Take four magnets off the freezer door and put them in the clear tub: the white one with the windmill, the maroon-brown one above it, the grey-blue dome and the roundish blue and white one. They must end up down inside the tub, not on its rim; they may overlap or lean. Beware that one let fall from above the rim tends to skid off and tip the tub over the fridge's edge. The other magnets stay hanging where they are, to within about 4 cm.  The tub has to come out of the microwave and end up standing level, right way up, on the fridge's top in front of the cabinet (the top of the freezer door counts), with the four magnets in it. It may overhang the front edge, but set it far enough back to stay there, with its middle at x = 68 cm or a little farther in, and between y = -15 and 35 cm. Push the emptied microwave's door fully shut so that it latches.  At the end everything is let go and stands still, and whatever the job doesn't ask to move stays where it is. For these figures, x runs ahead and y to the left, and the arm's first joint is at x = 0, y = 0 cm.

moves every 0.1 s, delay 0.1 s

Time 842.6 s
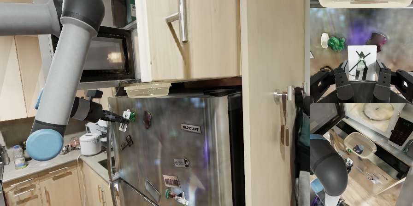C506 R466527429568546557564501423050

R500412494481500523490
R500412494480500524490
R503417498480500525490
R507422502479500525490
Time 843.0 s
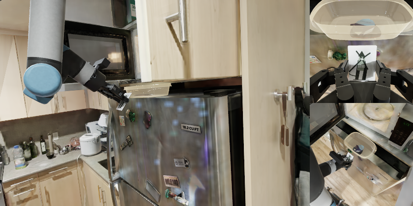C506 R467507429557567547563501423050

R514434509478499526490
R521444516478499526490
R531457524477499527490
R538467531477499528490
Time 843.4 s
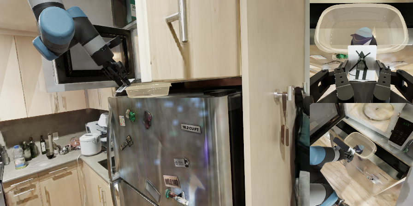C506 R471493431540585534564501423050

R544477536477500528490
R547484539477500528490
R542501535478500527490
R535517530479500526490
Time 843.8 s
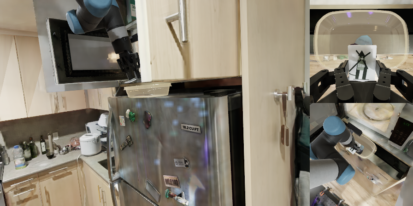C506 R482489440519597516564500423050

R523535520482500522490
R514548512484499519490
R507545506489499513490
R503538503493499508490
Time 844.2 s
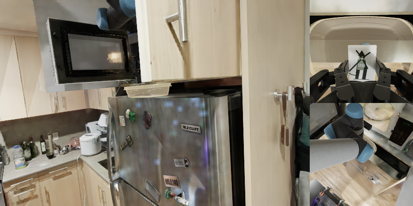C506 R487498444501600501564500423050

R501526502496500504490
R500515501
R500507501499500501522
R500503501499500501522
